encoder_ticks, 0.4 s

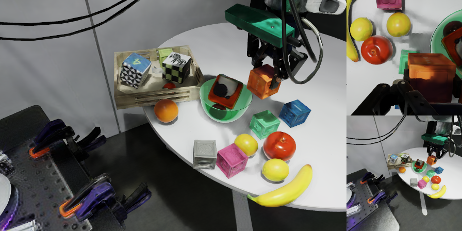R joints -4 30 -14 -104 10 134 -11, 625 -189 189, 0 0 -100, 19 98 0, 50. Camera 163 -394 519, 46 54 -70, 76 -65 -1
1998,2395,1894,863,2159,3572,1927,50

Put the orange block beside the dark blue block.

1966,2522,1900,1063,2174,3493,1949,12
